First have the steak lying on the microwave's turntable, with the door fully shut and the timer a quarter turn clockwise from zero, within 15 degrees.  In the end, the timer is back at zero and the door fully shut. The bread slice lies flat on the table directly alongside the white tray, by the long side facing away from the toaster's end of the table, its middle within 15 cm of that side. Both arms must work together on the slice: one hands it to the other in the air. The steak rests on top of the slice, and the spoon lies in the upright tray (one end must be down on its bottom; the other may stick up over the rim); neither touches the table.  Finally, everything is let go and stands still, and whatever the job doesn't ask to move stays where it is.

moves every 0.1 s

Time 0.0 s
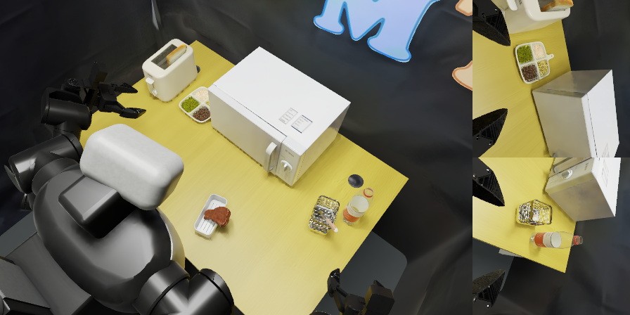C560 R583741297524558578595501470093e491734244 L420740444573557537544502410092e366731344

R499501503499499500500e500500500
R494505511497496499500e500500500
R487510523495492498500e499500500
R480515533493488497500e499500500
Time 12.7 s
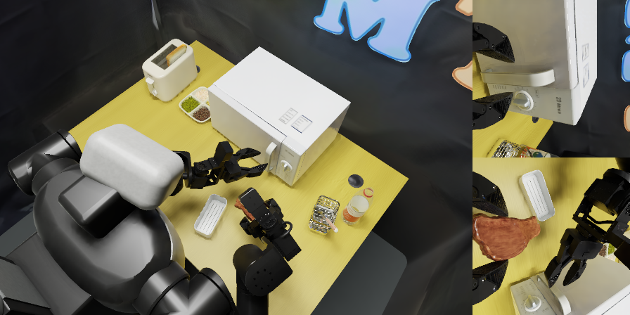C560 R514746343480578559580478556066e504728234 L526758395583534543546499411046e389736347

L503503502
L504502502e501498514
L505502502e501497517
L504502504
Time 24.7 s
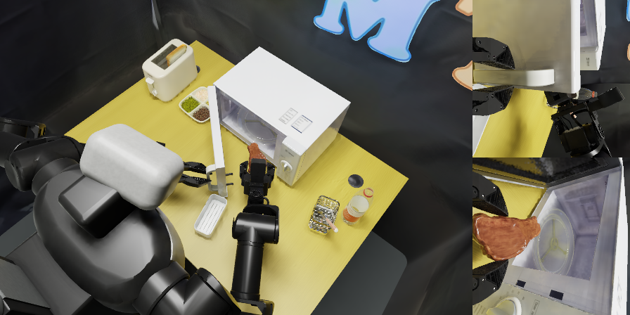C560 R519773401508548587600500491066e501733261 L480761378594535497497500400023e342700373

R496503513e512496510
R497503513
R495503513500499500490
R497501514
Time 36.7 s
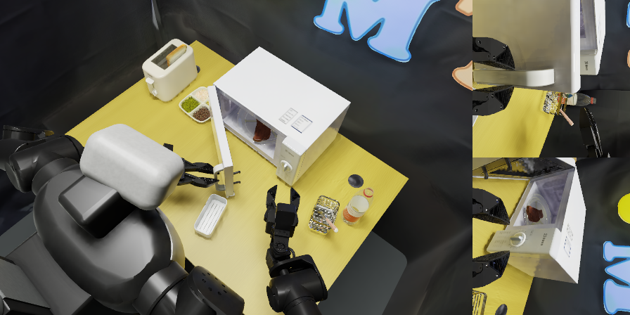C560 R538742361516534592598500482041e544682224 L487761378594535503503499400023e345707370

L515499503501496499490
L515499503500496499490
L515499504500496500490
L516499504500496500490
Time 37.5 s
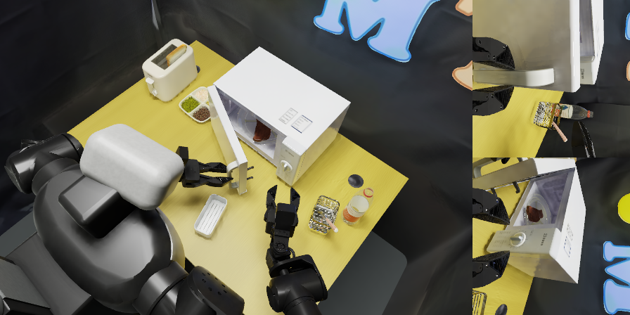C560 R538742361516534592598500482041e544682224 L499761380593534513514499401023e354718366

L515499506500496500490
L515499506500496500490
L515499506501496500490
L514499507501496500490
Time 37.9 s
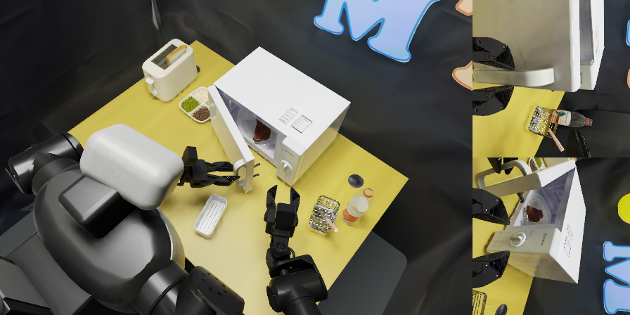C560 R538742361516534592598500482041e544682224 L504761382592535518519499402023e360722364

L514499507501496499490
L514499507501496499490
L514499507501496500490
L515499508501496500490
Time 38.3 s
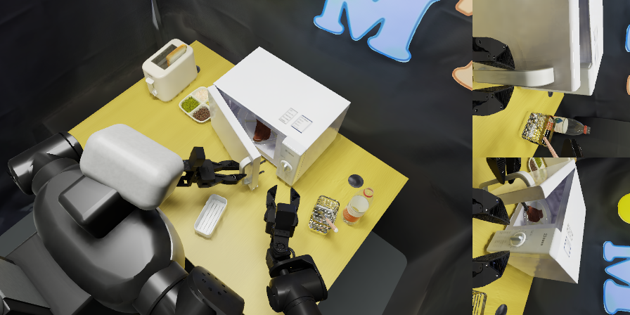C560 R538742361516534592598500482041e544682224 L510761384591534523525499403023e366726362

L515499508501496500490
L514499508501496500490
L513499508501497500490
L513499509501497500490
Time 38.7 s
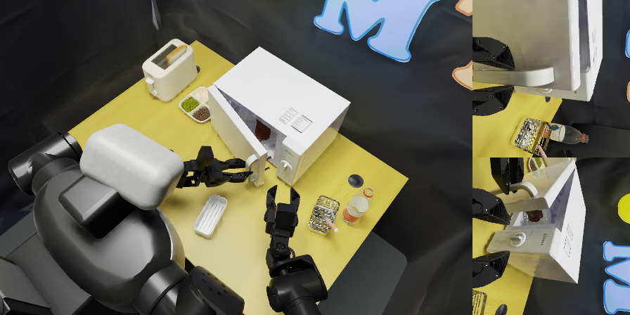C560 R538742361516534593598500482041e544682224 L515761386590534527529499404023e372729361

L514499510501496500490
L513499510501496500490
L513499510501496500490
L513499510501496500490
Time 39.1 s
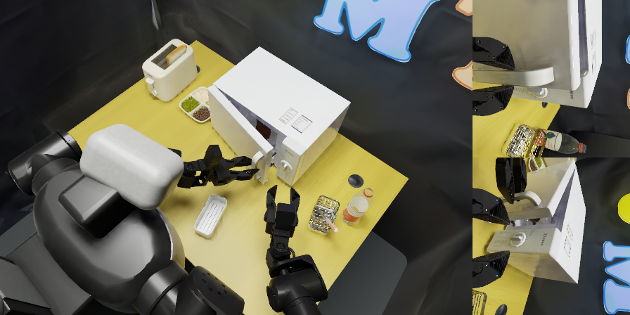C560 R538742361516534593598500482041e544682224 L520761389588535531534499406023e377731360

L512499510501496500490
L510499509501496500490
L507499508501497500490
L507500507501498500490
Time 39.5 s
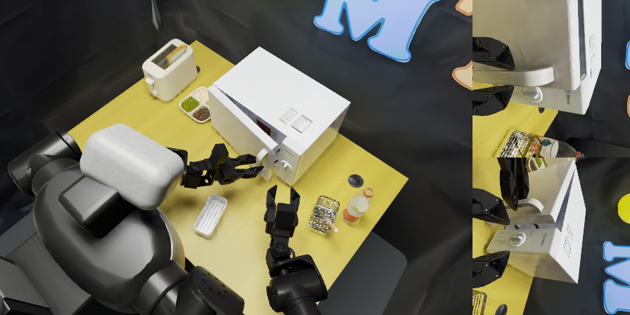C560 R538742361516534593598500482041e544682224 L524761392587534536538499408024e383733359

L507500508501497500490
L507499508501497500490
L506499507
L505500507501498500490
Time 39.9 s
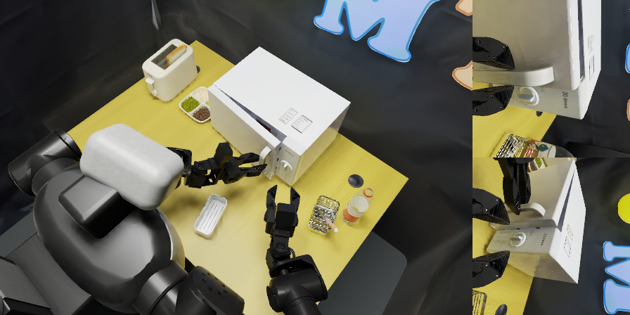C560 R538742361516534593598500482041e544682224 L527761394586534538541499409024e386733359

L505500507
L504500506501498500490
L503500505
L503500505501498501490
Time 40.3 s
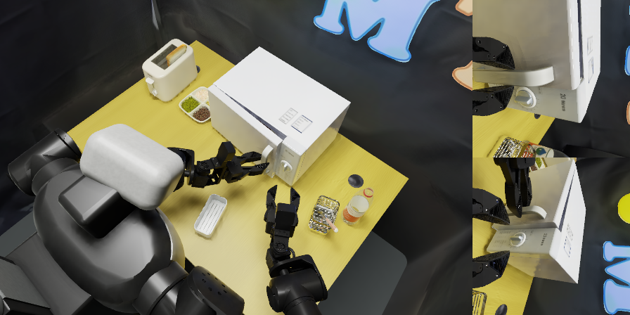C560 R538742361516534593598500482041e544682224 L529761395585534540543499410024e389734358

L503500505
L503499505
L503499505501498500490
L503500506
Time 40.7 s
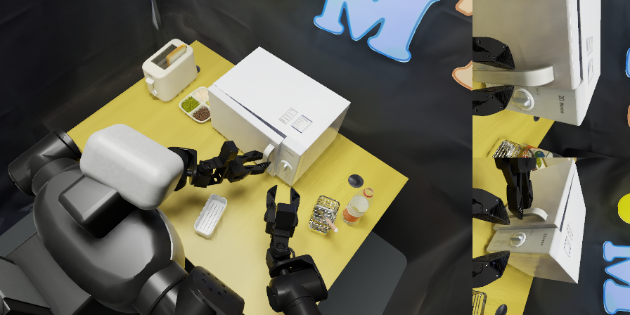C560 R538742361516534593598500482041e544682224 L530761396584535541544499410024e391734358

L502500505e503498506
L502500505e503498507
L502500505501499500490
L502500505
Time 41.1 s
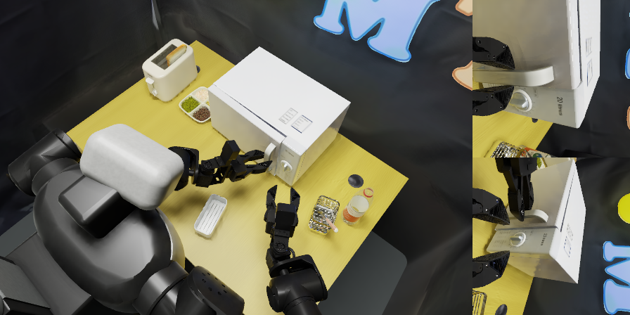C560 R538742361516534593598500482041e544682224 L531761397584534542545499411024e392733359

L502500505501498501490
L502500505
L502499504
L501500504e501498506
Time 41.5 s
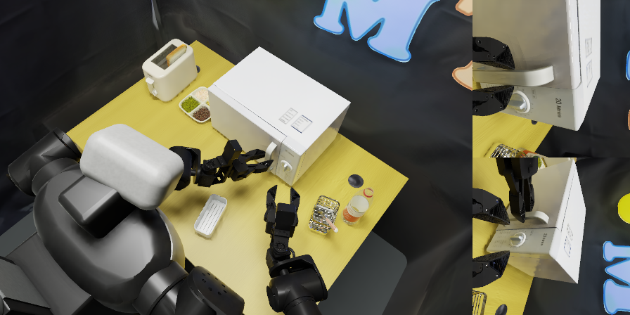C560 R538742361516534593598500482041e544682224 L532761398583535543546499411024e393734359

L500500503e500498506
L499500502
L499500502
L499500502
L499500502
L499500502
L499500502
L500500503
L500500503501499500490
L500500500500500500490
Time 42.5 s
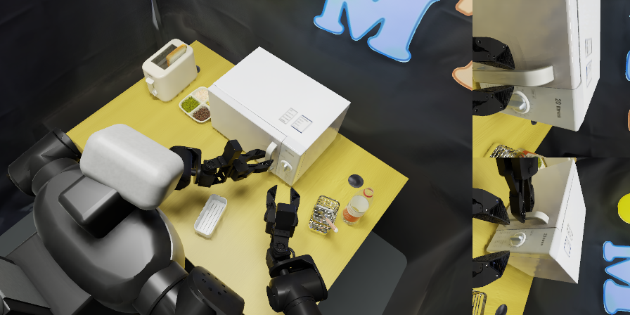C560 R538742361516534593598500482041e544682224 L532761398583535543546499411024e393733360

hold
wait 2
L500500500500500500522
L500500500500500500522
L500500500500500500520
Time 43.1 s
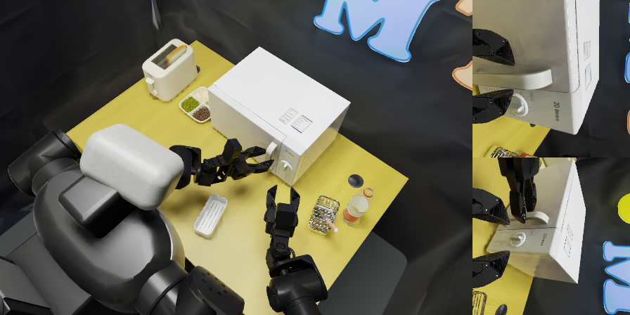C560 R538742361516534593598500482041e544682224 L532760399583534544547499412040e393733360

L501502496500501500508
L501502496
L500502497
L500501498
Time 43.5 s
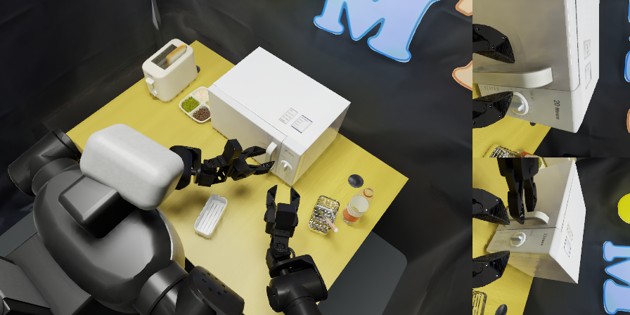C560 R538742361516534593598500482041e544682224 L532761398583534544547499412044e393733360

L500501498
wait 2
L490491495
L480483490
L474478492
L473477495500500501500
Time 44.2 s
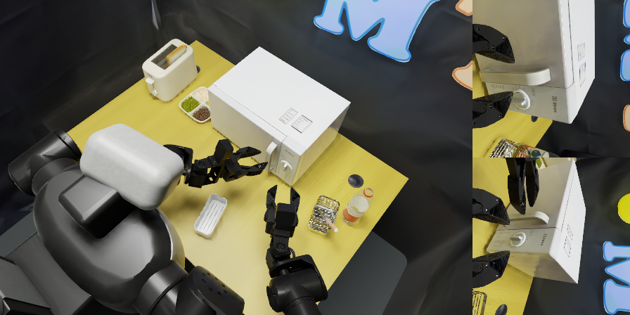C560 R538742361516534593598500482041e544682224 L524755395583535543546499411044e386732361

L472473503500499503500
L472469509499498503500
L469464515498497503500
L465462518498497504500
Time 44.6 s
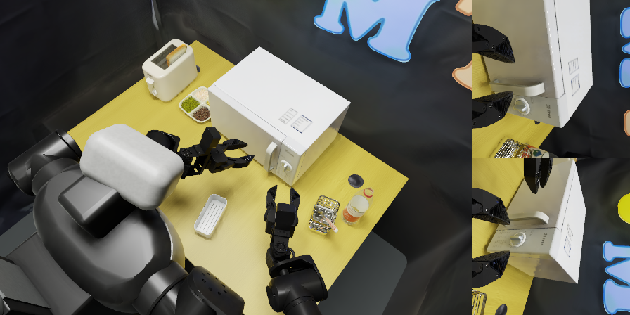C560 R538742361516534593598500482041e544682224 L512744397580542543547499412044e380731363

L464459520499497504500
L464459521499497504500
L465458521498497503500
L466456522499496503500
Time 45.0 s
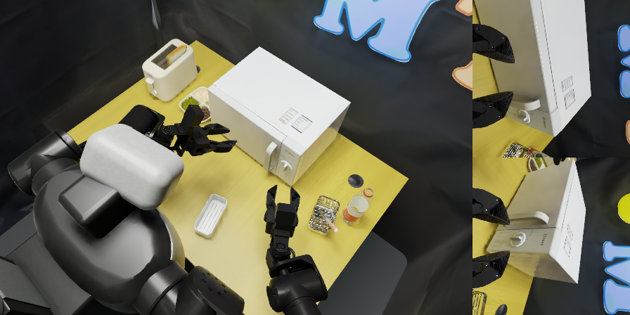C560 R538742361516534593598500482041e544682224 L497730402575551542549500413044e381729367

L470462522499496502500
L476466520499496501500e499484531
L486482514500497501500e489485526
L494496509
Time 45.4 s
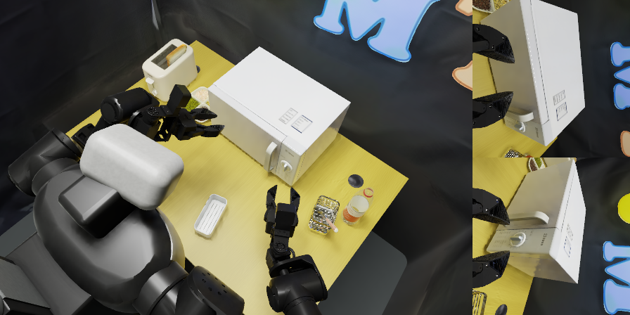C560 R538742361516534593598500482041e544682224 L489720408573553544552500415044e383726374

hold
hold
hold
L500500503e501499501
L501501509499498500500e501499502
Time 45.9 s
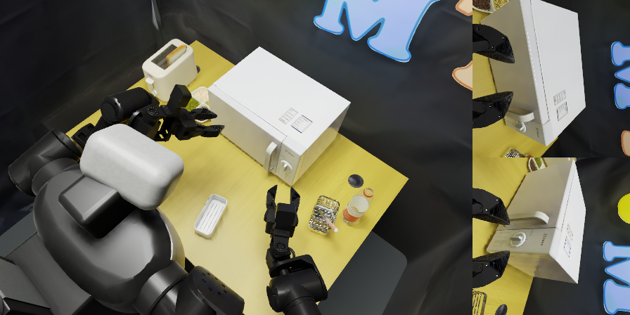C560 R538742361516534593598500482041e544682224 L489720408572553544552500415044e383726374

L502502518499497500500e501498504
L503504527499496499500e501497505
L503505536499495499500e501497505
L501505544499494499500e502496507
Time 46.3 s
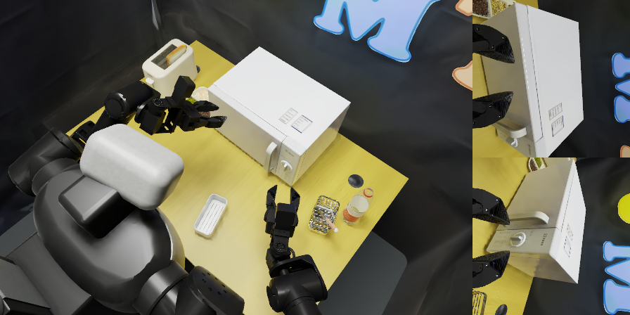C560 R538742361516534593598500482041e544682224 L490722420570553548557498418044e384725376

L499505551499493498500e502495508
L496506557499492498500e501494509
L493506562499492498500e502493510
L489506566499492498500e503493511
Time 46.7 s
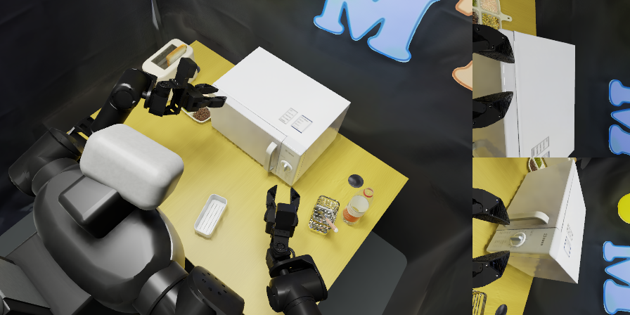C560 R538742361516534593598500482041e544682224 L490725440567552553564496423044e385723379

L483506569500492498500e503492511
L478506570501492499500e502492511
L473506569501492500500e503491512
L469506567500493500500e503491512
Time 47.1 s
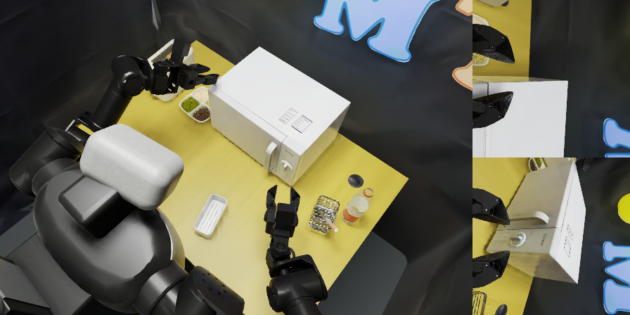C560 R538742361516534593598500482041e544682224 L480728472561551561572496431044e386719384

L464507564500494500500e502490512
L460508559500495501500e501491511
L457509553500496502500e502491510
L457510547499496502500e502491510
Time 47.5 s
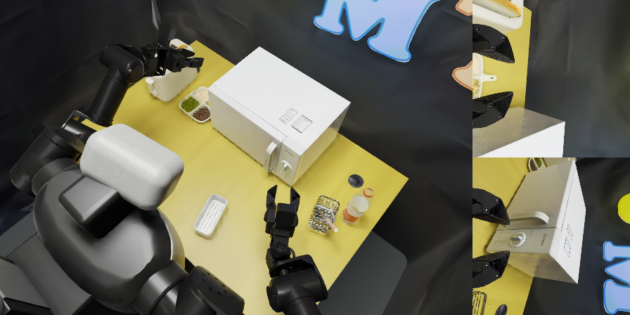C560 R538742361516534593598500482041e544682224 L464733495556552564576498435044e386716388

L456511540498497503500e501490510
L457512533498498504500e501491509
L459511527498498503500e501492508
L463513520496499503500e501492507
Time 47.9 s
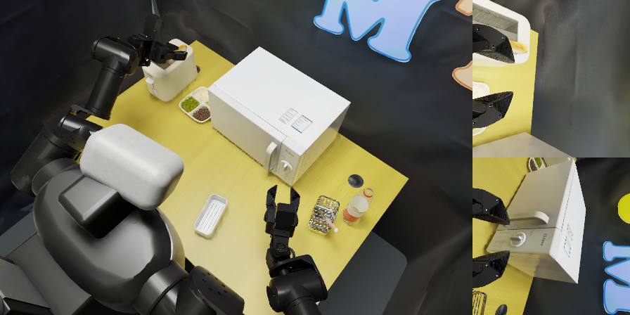C560 R538742361516534593598500482041e544682224 L446738507552557564578500437044e387712392

L465512516496499503500e501492507
L470510512497499503500e501493506
L475510507496500502500e500495505
L481508504497500501500e500495504
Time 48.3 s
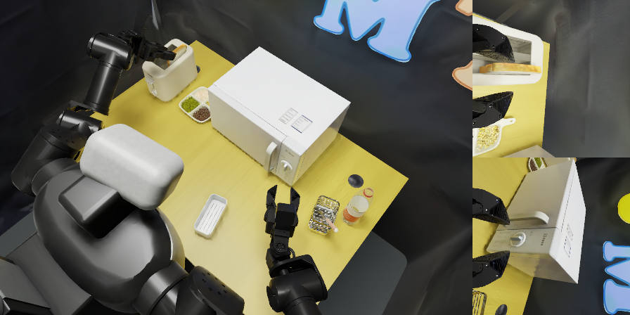C560 R538742361516534593598500482041e544682224 L435743511549563560578500437044e387710394

L485504504498500501500e500497503
L492503502e501497502
L497500502e501499501
hold
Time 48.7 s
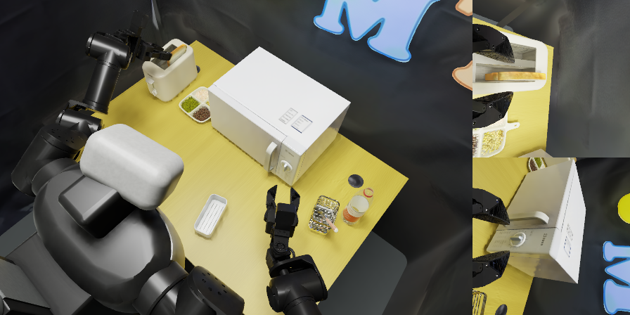C560 R538742361516534593598500482041e543682224 L431744512548564559578500437044e387709395

hold
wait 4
R501500502501501499500e500503502
R504501509503502498500e499512506
R507503518506503496500e498524513
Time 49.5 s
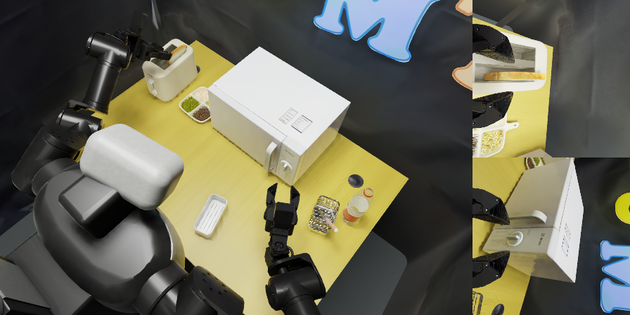C560 R539742364519531593598498481041e543686226 L432744512549564559578500437044e387709395

R510504526508505495500e495534519
R510507531510507495500e489543523
R510508533511509495500e482550526
R509513530511511496500e474553528
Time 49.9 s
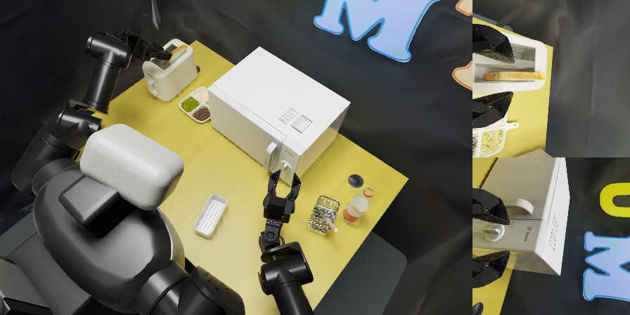C560 R542743376531514594595494470041e537704236 L432744512549564559578500437044e387709395

R508516525511514497500e466553528
R505522519509516498500e458551528
R500526513507516499500e452546526
R497529507506516501500e449539523
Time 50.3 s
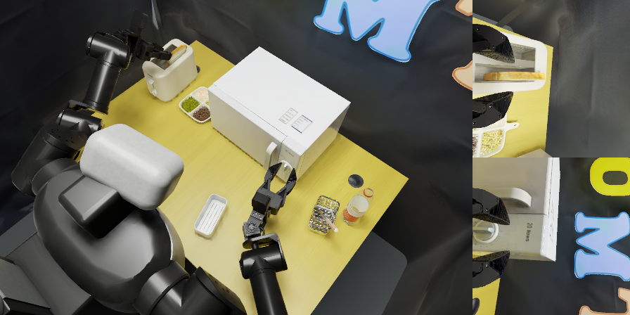C560 R543750384551500586586496449041e521723247 L432744512549564559578500437044e387709395

R493531501504515502500e449532521
R490532497501513502500e452524517
R489528494500511502500e458518514
R491522494500509502500e468511510
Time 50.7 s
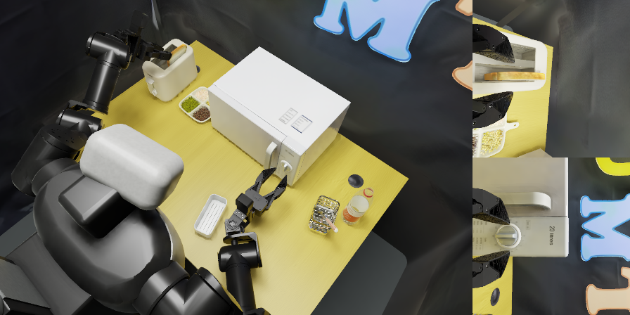C560 R539761384565499576576500435041e503733254 L432744512549564559578500437044e387709395

R494514496500506501500e481506507
R498506498e492502503
R501502499
R502501499
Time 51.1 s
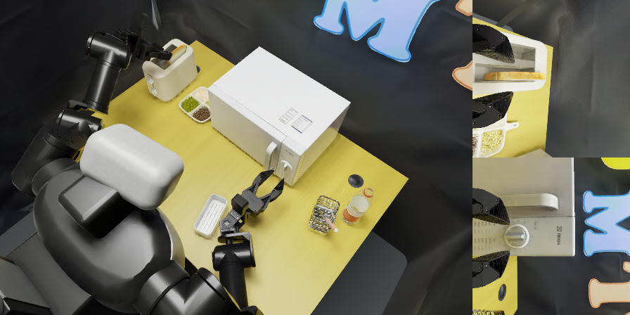C560 R538764383567499574574500433041e499734256 L432744512549564559578500437044e387709395

hold
hold
hold
R503500504500500500485 L502504503
R506500508500500500485 L503507505
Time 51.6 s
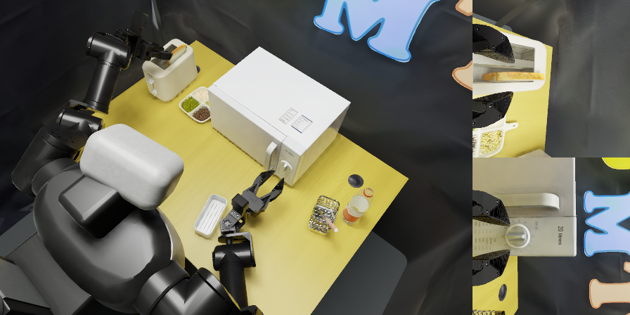C560 R538764384567500574574500433033e499734256 L432745513549564560577500437044e388709395

R508499510500500500489 L504510505
R508499509 L503509505
R507499507 L502507504
R505499505e509498506 L502506504500499501500
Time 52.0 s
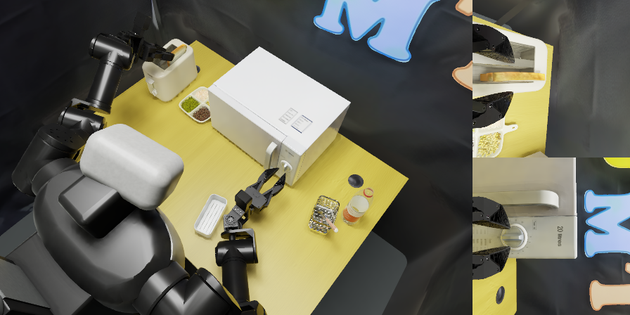C560 R540764386567500574574500433026e499734259 L433748515549564559577499437044e389708396

R505500504e510497506 L502506504
R503499505 L503506503
R503500504 L502505504
R503500503 L502505503
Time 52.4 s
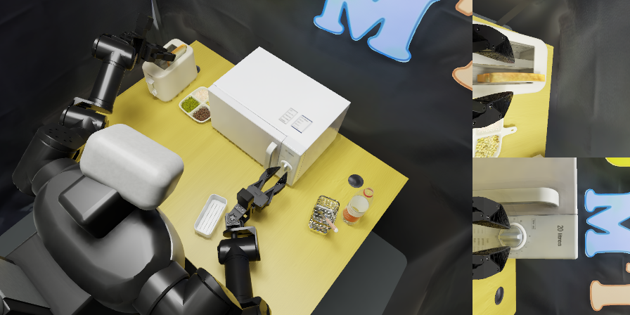C560 R542764388567500574574500433026e502733261 L434750516548564560578500437044e391707397

R502499503 L502504503
R502499504 L501504503
R502499504 L501504503
R503499503e508497504 L501504502
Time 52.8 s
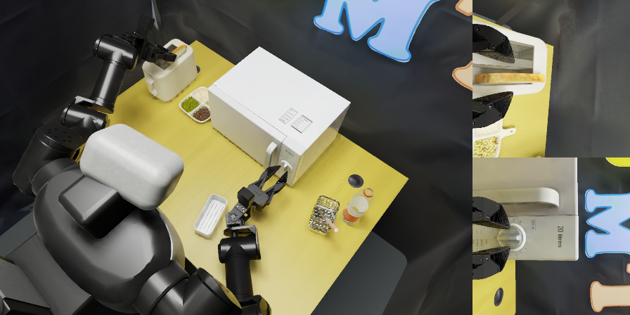C560 R542764389567500574574500433026e502733262 L435751517548564560578500437044e392706397

R503499502e509497503 L501503501
R501499502 L501502501
L501503502
L501504503
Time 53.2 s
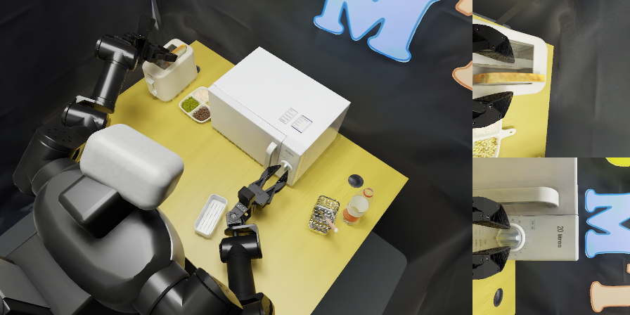C560 R543764389567500574574500433026e504733263 L435752518548564560578500437044e393706398

L501504502500499500500
R501500500 L501504502
R501500500 L501504502
Re507498502 L500503503
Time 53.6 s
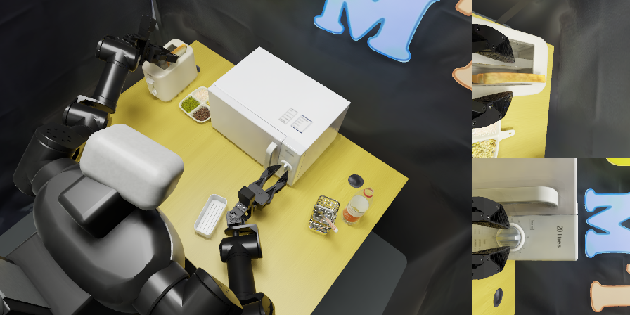C560 R543764389568500574574500432026e504733263 L436754519548564560578500438044e393705398

Re506498502 L501502502
hold
hold
hold
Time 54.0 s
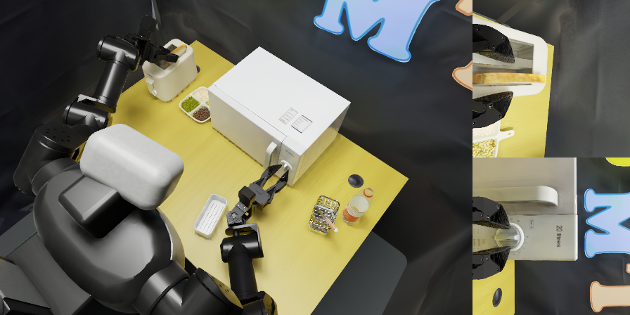C560 R543764390567499574574500433026e505732263 L436754519548564560578500438044e394705398

hold
R500501500500500500473
R501500500500500500473
R501499501500500500482
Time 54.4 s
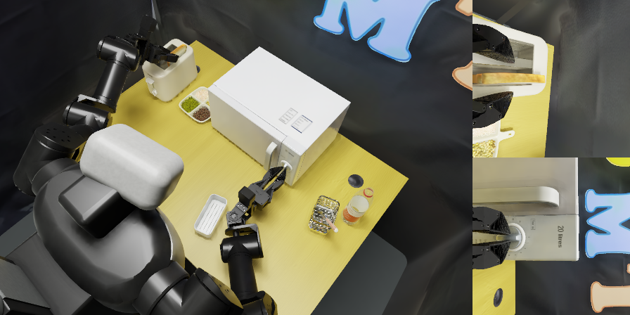C560 R543764389567500574574500433008e505732263 L436754519548564560578500438044e394705398

R501499500500500500493
R501499500500500500493
R501499501500500500493
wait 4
R501499500504500505493
R501499500508500509493
R501499500512500512493
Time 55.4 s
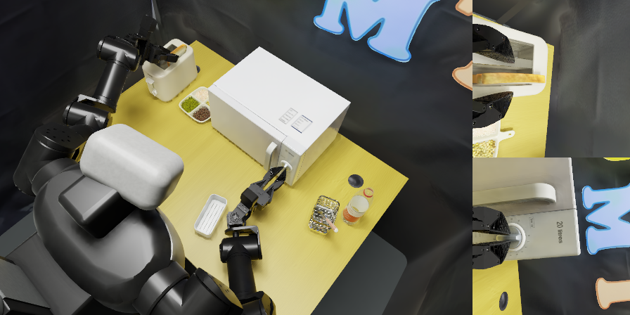C560 R543764389567500574574512434008e504733264 L436754519548564560578500438044e394705398

R501499500514501515493
R501499500514501516493
R501499500514501515493
R501499500514500515493e492501508
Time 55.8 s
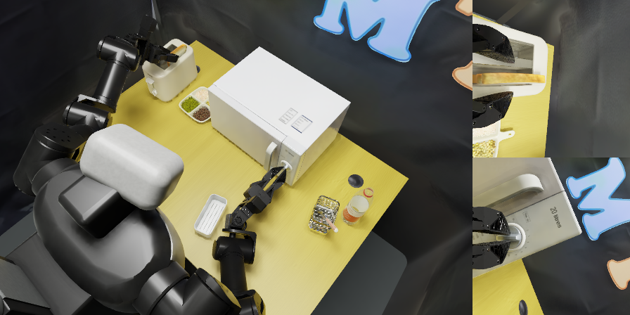C560 R543764389567500574568541439008e498734266 L436754519548564560578500438044e394705398

R501499500514500515493e494501507
R501499500514500515493
R501499500514501515493
R501499500514501516493
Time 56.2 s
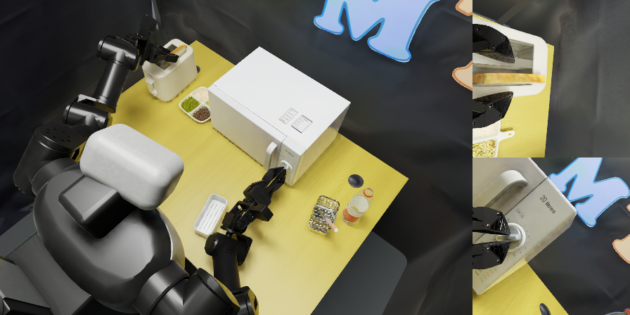C560 R543764390567500574555567450008e494735268 L436754519548564560578500438044e394705398

R501499500514501516493
R501499500514501516493e497500502
R501499500514501516493e499500502
R501498500514500515492
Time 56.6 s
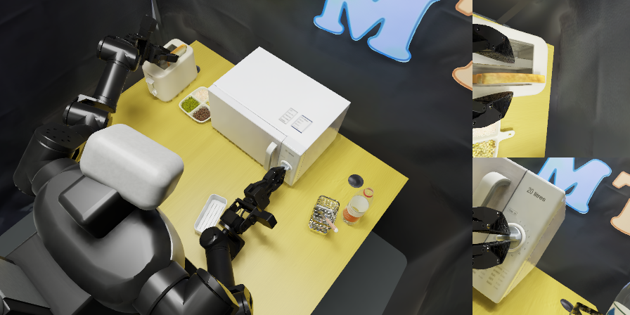C560 R543764390567500574537586466008e491735268 L436754519548564560578500438044e394705398

R501499500514500515492
R502499500514501516493
R502499499514501516493
R502499499514501516492e502500496
